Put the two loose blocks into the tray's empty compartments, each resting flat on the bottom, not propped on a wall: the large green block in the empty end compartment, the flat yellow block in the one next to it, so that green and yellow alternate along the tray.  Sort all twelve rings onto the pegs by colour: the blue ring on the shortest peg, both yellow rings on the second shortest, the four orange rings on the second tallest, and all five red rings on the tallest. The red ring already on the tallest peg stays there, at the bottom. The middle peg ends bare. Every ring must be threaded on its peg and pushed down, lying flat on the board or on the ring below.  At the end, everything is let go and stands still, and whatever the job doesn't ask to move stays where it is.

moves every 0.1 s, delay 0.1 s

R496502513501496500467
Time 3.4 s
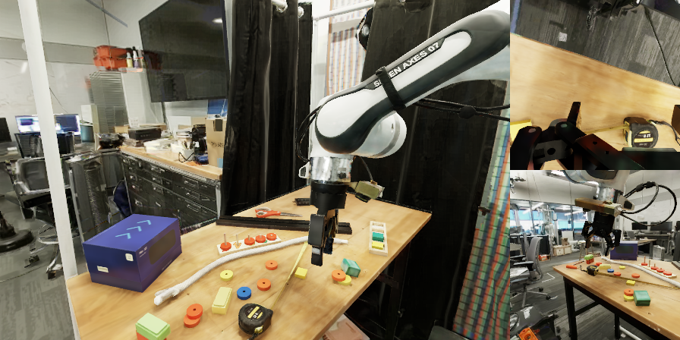C514 R532579371490596475452473417082e615470308

R493505527503492500467
R489507540504488500470
R486508550505487500480
R484509555505486499489
R484509556506485499500
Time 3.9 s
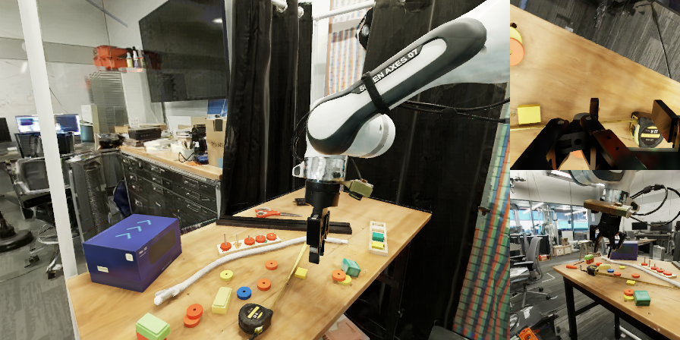C514 R529581381491597477462475411049e609470313

R483509557506485499500
R483509556506485499500
R484509556506485499500
R484508556506485499500
R484508557506485499500
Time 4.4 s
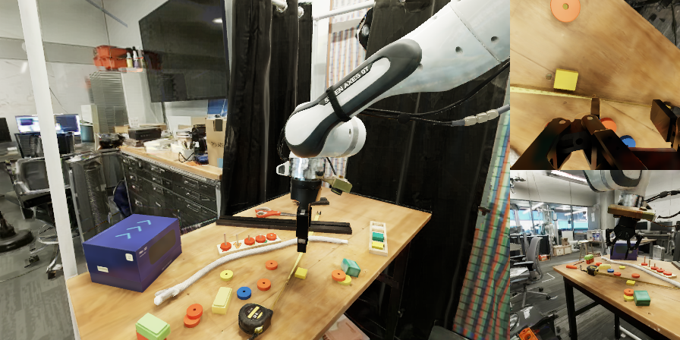C514 R525584397495598481478481404049e597471323

R484508557506485499500
R485508558506485499500
R485508558506485499500
R486508558506485499500
R485508558506485499500
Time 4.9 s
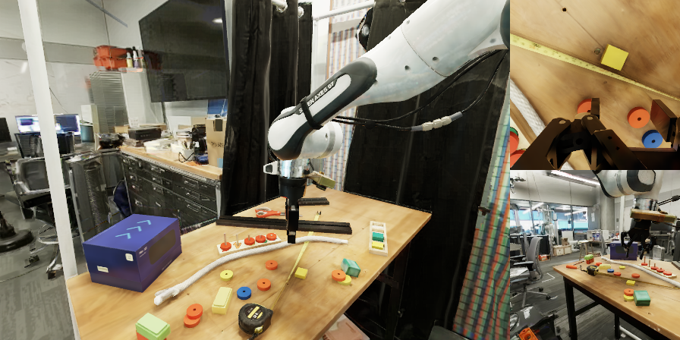C514 R520587414497599486495486401049e587475333

R485508558507485499500
R485508559507485499500
R485508558506485500500
R485507558506485500500
R489505545505489500500
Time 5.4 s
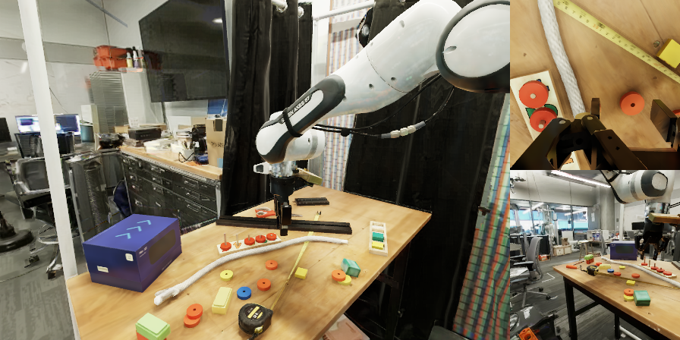C514 R515590430499600492513492401049e578480342

R489504542505490499500
R489502539504490499500
R489501538504490500500
R492500530503493500500
R493500527503494499500
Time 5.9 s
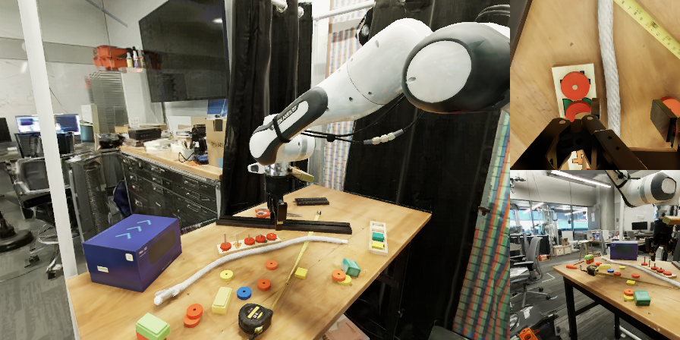C514 R512592442499600496523496403049e573486348

R493499523502494499500
R493497522502494500500
R494497520502494500500
R496497519502495499500
R497497518501495499500
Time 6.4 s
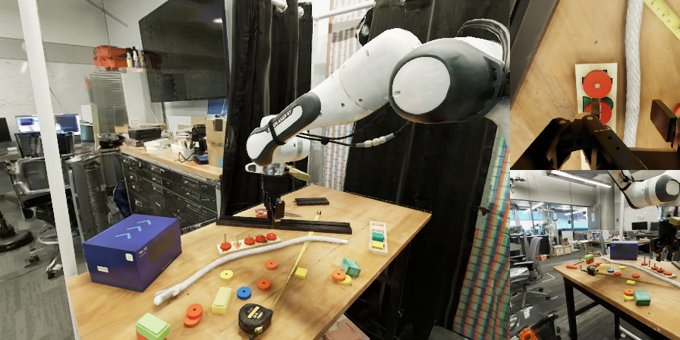C514 R511593447499600498528499404049e571489351

R496497517501495499500
R497497516501496499500
R498497512501497499500
R499497509
R499497507
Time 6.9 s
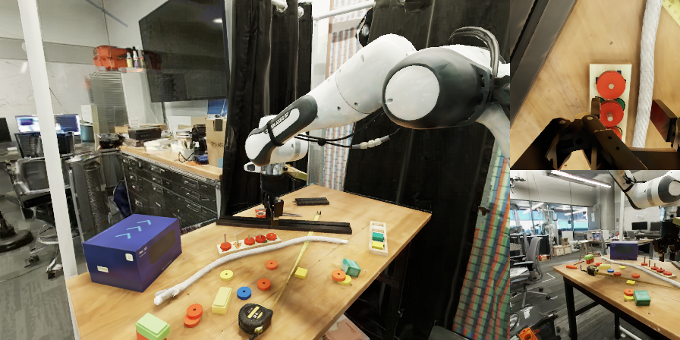C514 R510593450499600500530500405049e570490353

R500496507
R500496506
R500497505
R500498503
hold
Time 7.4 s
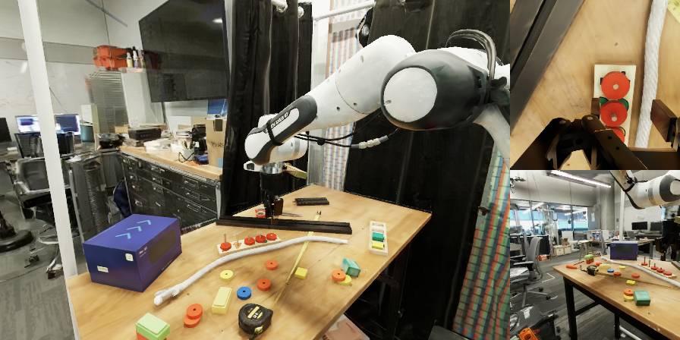C514 R510592452500600500532500405049e570491354

hold
hold
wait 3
R501508499
R500517499
R500526500
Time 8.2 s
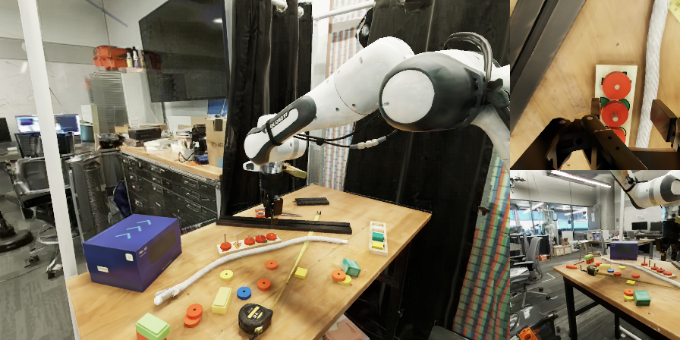C514 R510593452501600500532499405049e569492355

R500529500500501501500
R499524502
R498521502
R497517502502501502500
R497514501502501503500
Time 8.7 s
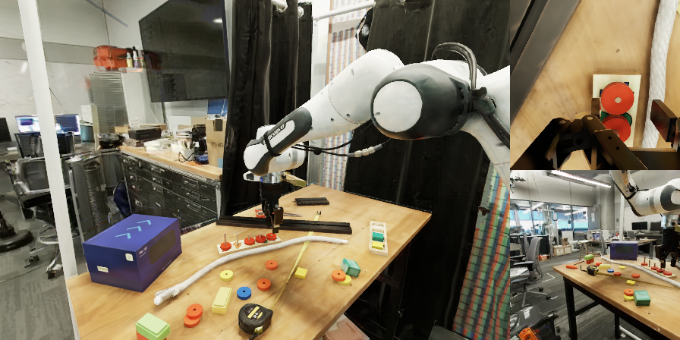C514 R510602452503600498532497405049e568495357

R497513501502501503500
R497510501502501503500
R497510500502501503500
R497510500502501503500
R498509500502501503500
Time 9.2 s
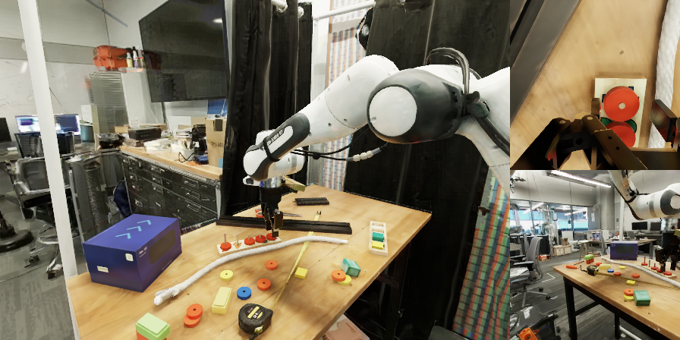C514 R510605452503600498532497405049e567496357

R498508500502501503500
R498507500502501503500
R498506499502501503500
R498506499502501503500
R498505499502501503500
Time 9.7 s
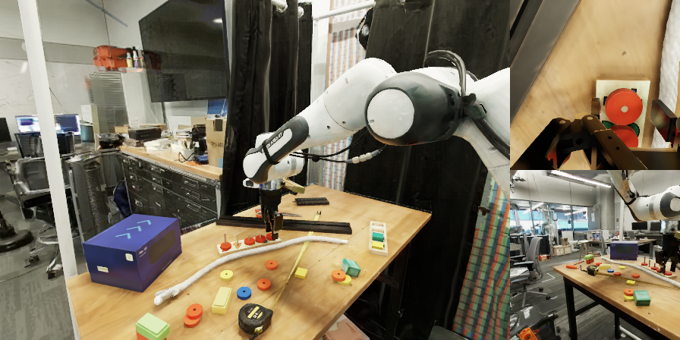C514 R510607452503600498532497405049e566497358

R498504499502501503500
R498503499502501503500
R498503499502501503500
R499502498501501503472
R499500497500501503472
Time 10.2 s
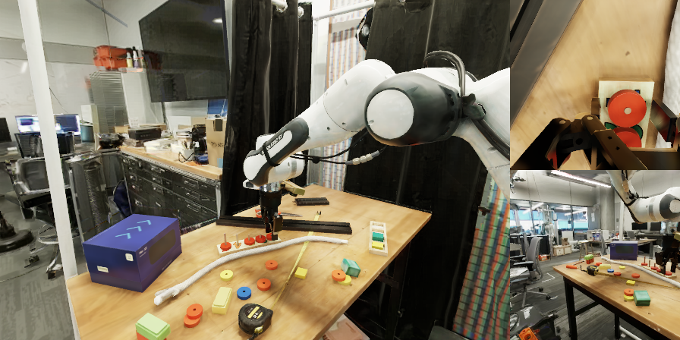C514 R510608453502600500532499405047e566497358

R499498497500501502474
R500497497499501502484
R500498497499500501486
R500498498500500501486
R500498499500500500486
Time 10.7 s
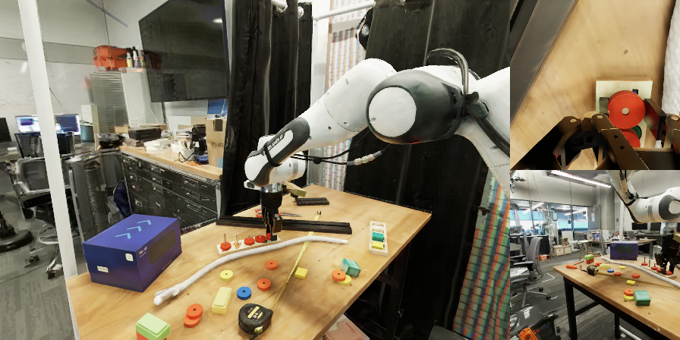C514 R510608452500600500531500405035e567496357

hold
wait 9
R503498499
R505495498
R505491498
R505487498
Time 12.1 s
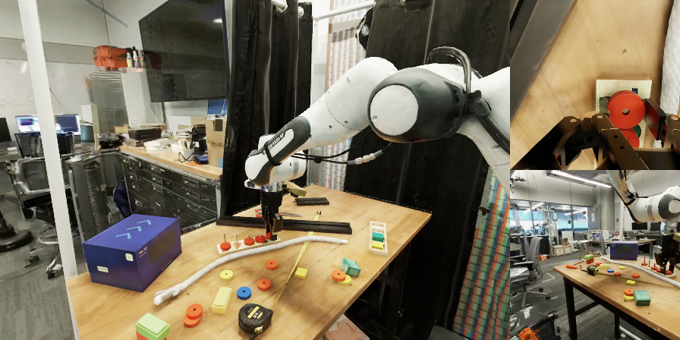C514 R510607452500600500531500405035e567495357

R505484498
R506483497
R506483497
R506483497
R504470497
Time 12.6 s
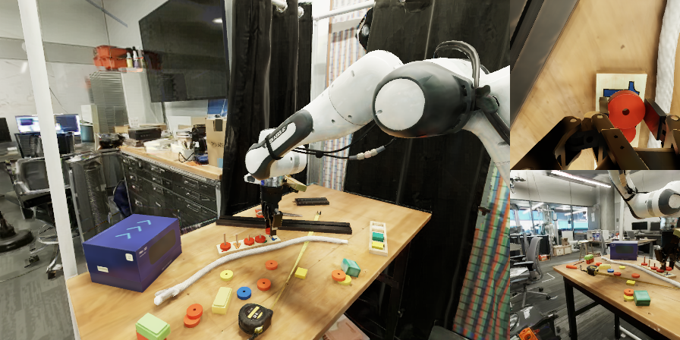C514 R509602452498600500531501405035e569493355

R502456497
R492457495
R483462493
R472477490500500497490
R465490488500501496490
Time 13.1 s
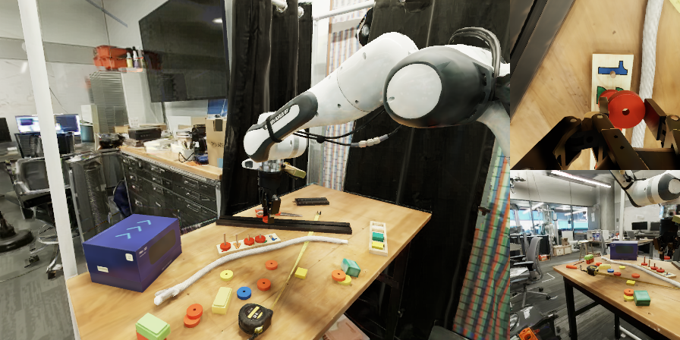C514 R505589449497600499532500405035e570490352

R462498488501501496490
R461502491501502496490
R461504494501502496490
R461504495501502495490
R460503496501502495490
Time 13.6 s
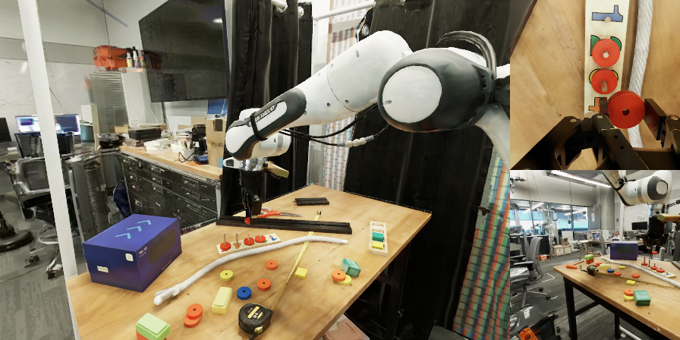C514 R490588441496600498532500405035e565492351

R461502497501502496490
R471502501502502496490
R476504503502502496490
R479505504502502496490
R480506504502501496490
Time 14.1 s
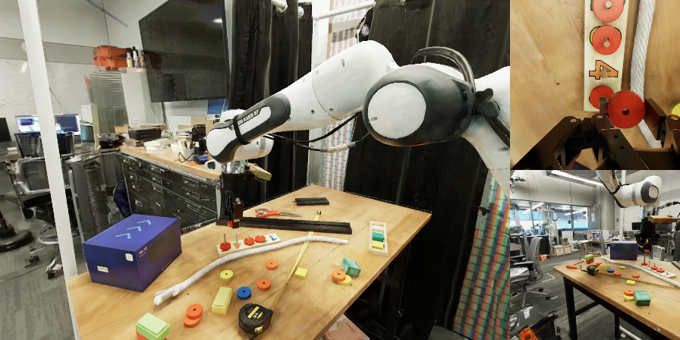C514 R478588437496600498532500405035e560497352

R485505504502501496490
R489508506502501495490
R493510507502502495490
R495512508502502496490
R496512508502502496490
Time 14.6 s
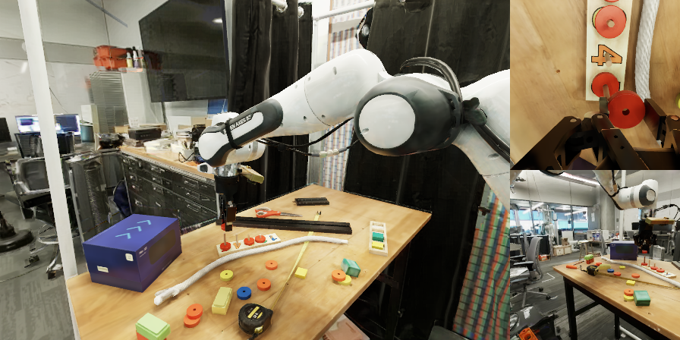C514 R473590436497600498532499405035e558500353

R496512508502502496490
R495511508502501497490
R494510508502501497490
R495508509502501497490
R496505509502501497490
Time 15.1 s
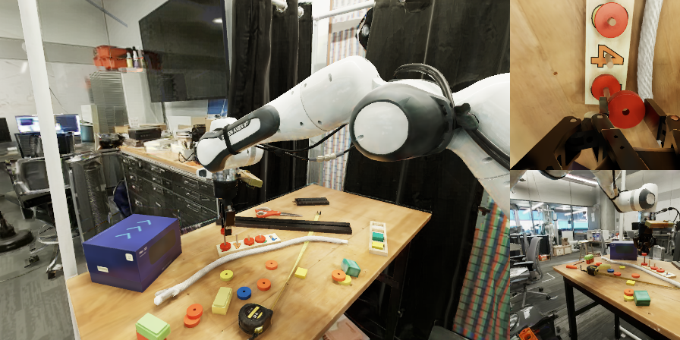C514 R473594436498600498532498405035e556501354

R497504509503502497490
R497502508502502497490
R498502508502502497490
R498502508502501497490
R499502506502501497490
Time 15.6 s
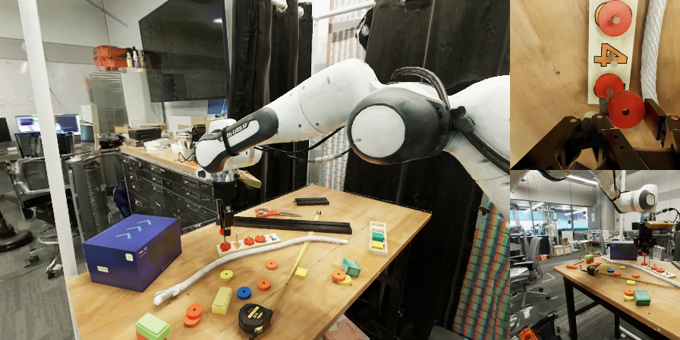C514 R472594437499600499531499405035e556503354

R499502504
R500501502
hold
hold
R501498499
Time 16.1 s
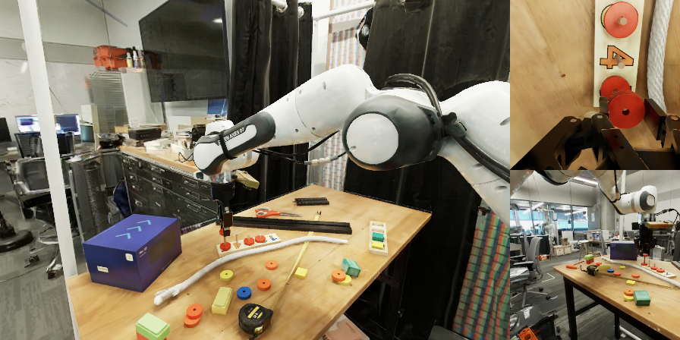C514 R472595439501600500531500405035e554505355

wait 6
R499501500
R497503501
R497503501
R497503502
R498504502
R498504502
R498504502
R498504502
R497503502
R497503502
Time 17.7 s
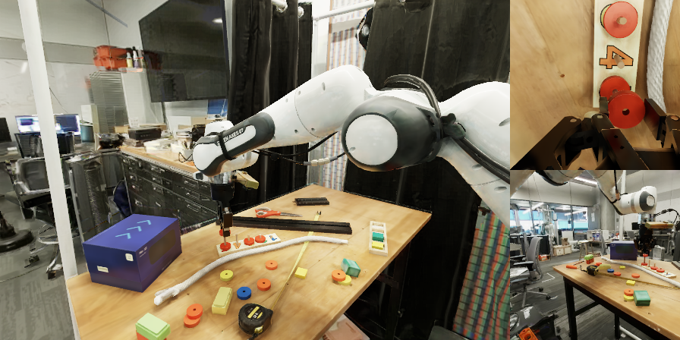C514 R472596438501600500531499405035e554505355

R497502502
R498501502
hold
R500501501
R500501500
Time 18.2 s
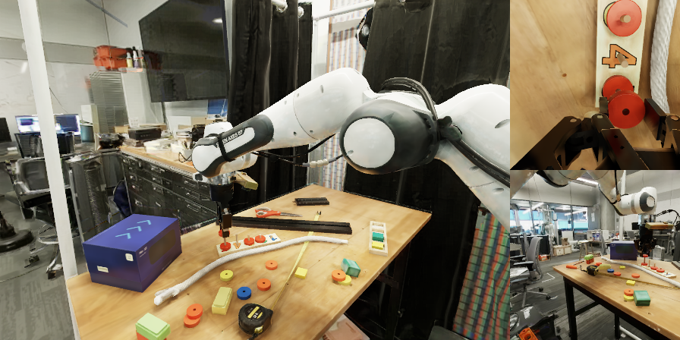C514 R471596439501600500531500405035e554506355

R500502500
R500503500
R500504500
R500503500
R499502500
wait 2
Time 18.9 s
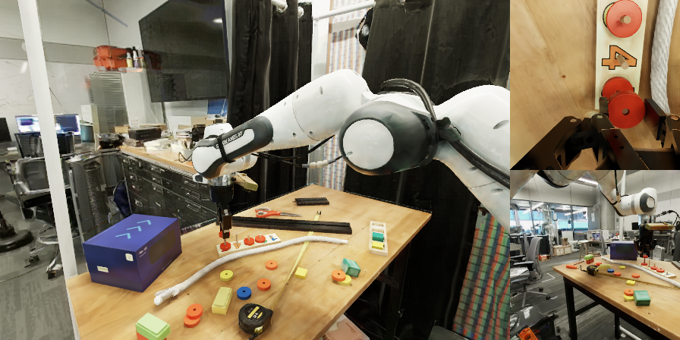C514 R471597439501600500531499405035e553507356

hold
R499506501
R499512501
R499517501
R500521501
R500522500
R500521500
R501514499
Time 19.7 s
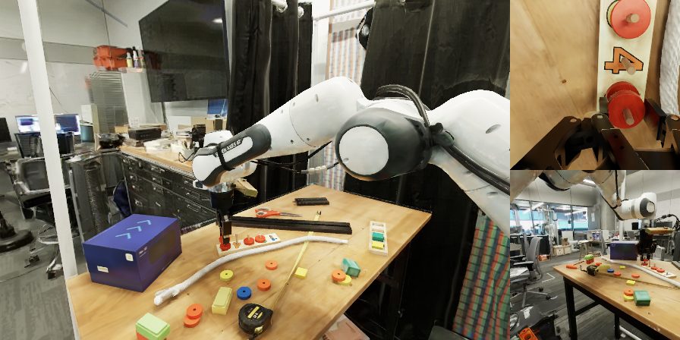C514 R471604440502600500531500405035e552509356

R501508498
R501503497499500502515
R501500497499500502515
R501500497499500502515
R501500496499500502507
